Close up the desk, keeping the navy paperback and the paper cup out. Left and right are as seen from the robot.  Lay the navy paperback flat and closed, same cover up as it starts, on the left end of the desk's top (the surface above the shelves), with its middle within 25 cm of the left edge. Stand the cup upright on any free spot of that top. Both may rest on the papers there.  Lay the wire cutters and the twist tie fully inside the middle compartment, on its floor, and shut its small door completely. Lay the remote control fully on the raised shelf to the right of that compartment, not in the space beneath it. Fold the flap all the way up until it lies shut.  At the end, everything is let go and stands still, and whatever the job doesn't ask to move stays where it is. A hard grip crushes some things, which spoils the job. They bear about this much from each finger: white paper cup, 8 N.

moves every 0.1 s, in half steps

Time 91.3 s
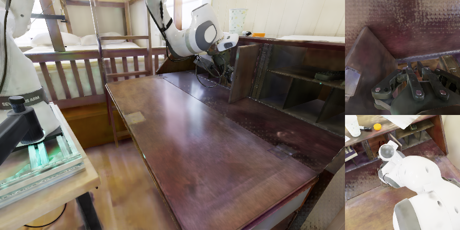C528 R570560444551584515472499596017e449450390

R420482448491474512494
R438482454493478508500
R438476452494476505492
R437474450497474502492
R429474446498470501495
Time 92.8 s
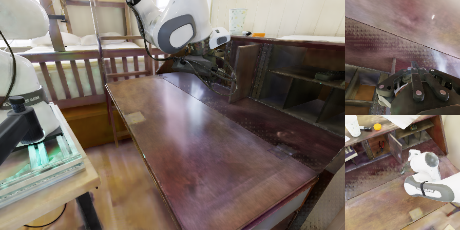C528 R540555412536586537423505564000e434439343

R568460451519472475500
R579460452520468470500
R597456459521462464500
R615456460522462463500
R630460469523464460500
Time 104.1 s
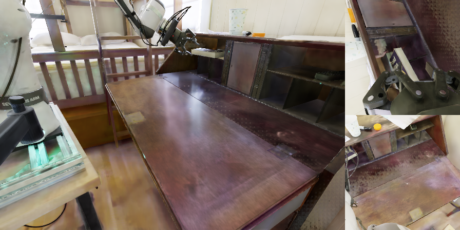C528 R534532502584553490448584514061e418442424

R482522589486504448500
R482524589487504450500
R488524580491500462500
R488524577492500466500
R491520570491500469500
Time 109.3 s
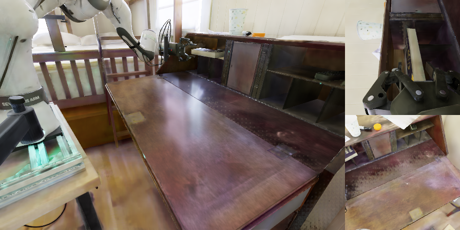C528 R537534522597502475498600499061e415481447

R523512530
R523512527
R523512527
R517512525
R510514523
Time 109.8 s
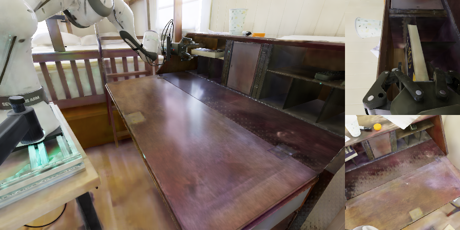C528 R541534524597502475498600499061e418486447

R505514519
R502514519
R501512517
R501508517
R501500514
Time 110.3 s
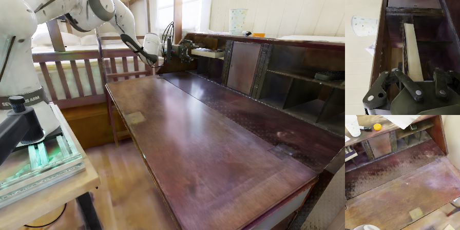C528 R541537525597502475498600498061e418489447

R501490514
R500482510
R499482506
R500486500
R499494496
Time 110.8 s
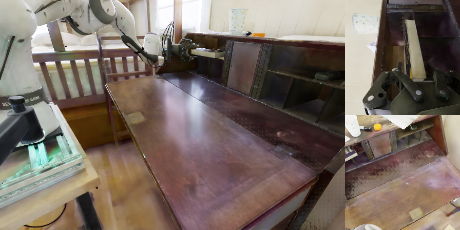C528 R542535527597501476499600500061e419492447

R498498494
R498502494
R498502497
R496502498
R496500498
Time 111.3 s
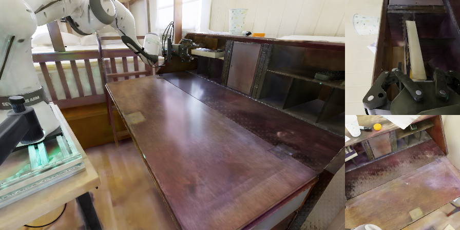C528 R542535526597500475499600499061e419492447

hold
hold
hold
hold
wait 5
R500498500501500502460
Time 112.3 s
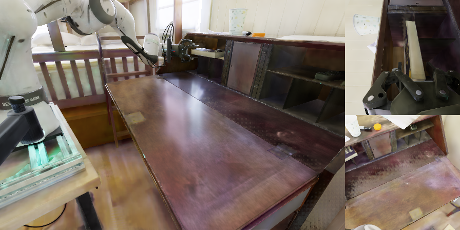C528 R541536526597500475500600499061e419492447

R500498500501500502460
R500498500501500502460
R500498500500500500460
R500500500500500500463
R500500500500500500468
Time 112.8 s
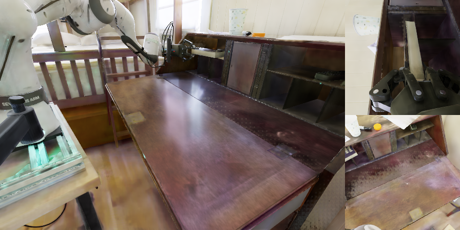C528 R541535526597500475499600499031e418492447

R500500500500500500468
R500500500500498500468
hold
hold
hold
hold
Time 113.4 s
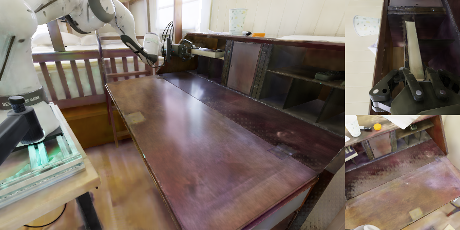C528 R541535526597501475499600499031e418490447

R500490503
R496480501
R474470492
R451462482
R428462475
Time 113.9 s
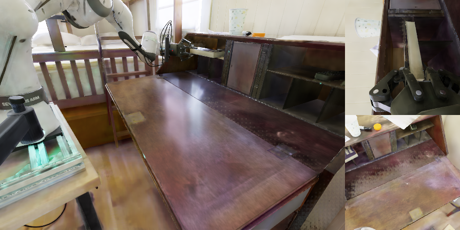C528 R537534524597502475498600500031e415484447

R415464467
R406468459
R432470464
R434470462496500495490
R434468460498500494490
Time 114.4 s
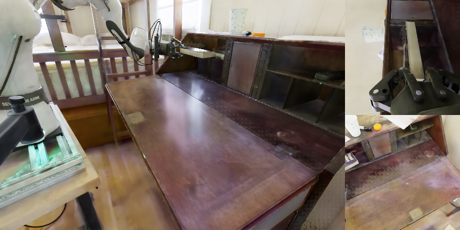C528 R522534519597504476496600501031e406469447

R426466459497500492490
R443466471497500492490
R438454474497498492490
R436444476497498492490
R431434475500498493490
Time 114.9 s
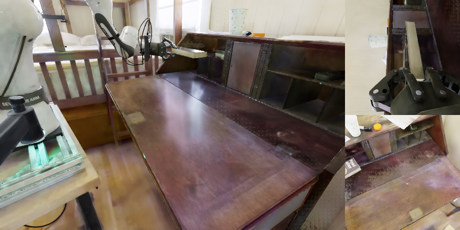C528 R509533513597504475496600500031e398458444

R438396484500498493490
R448362492500498493490
R464332502500498493490
R476316505496500495490
R491358504495500496490
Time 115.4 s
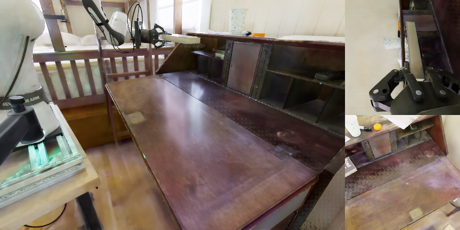C528 R499513511597503475497600502031e393445436

R500362513494494495490
R504362522495490494490
R524386547494476492490
R541412570495462494490
R557444582495452494490
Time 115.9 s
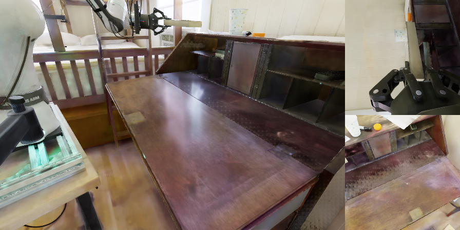C528 R500496517599503488497600501031e393436428

R567466585495448494490
R573476585498448494490
R574478587498448494490
R572476591501448494490
R572472594501448492490
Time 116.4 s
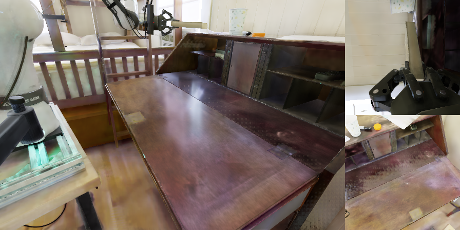C528 R510499530597505522495600499031e399435426

R573468603503448490490
R578466609503448490490
R580470615502448489490
R581476617503450488490
R566478600503464488490
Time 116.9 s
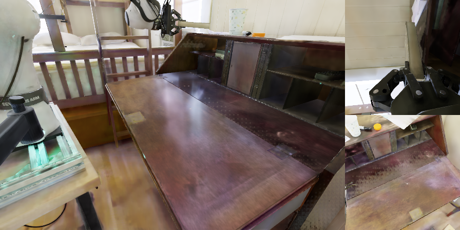C528 R520498541585506552494600499031e407439427

R560486595503468488490
R549492594503470488490
R541488584503474488490
R535494566503484490490
R530498553503490490490
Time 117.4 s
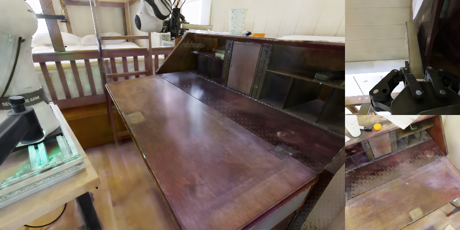C528 R525502548578505563495600498031e413446431

R524500545503492490490
R522492541502494489490
R521490537502496489490
R519494535503496490490
R521500534503496490490
R521506534503496490490
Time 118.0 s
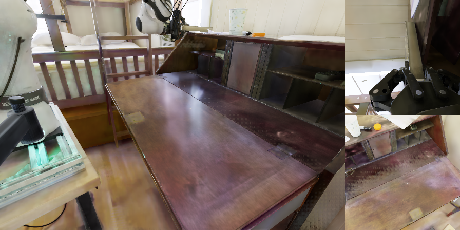C528 R525504550577505563495600498031e414448432

R520512533503496490490
R520510533503496490490
R519508531501496492490
R519506531501496492490
R520504530501496492490
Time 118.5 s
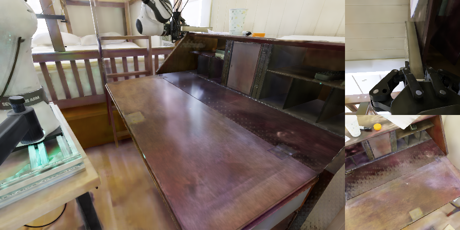C528 R525504550577504563496600499031e414449433

R520504530501496492490
R520504530501496492490
R517502529501496494490
R514496525
R509490521
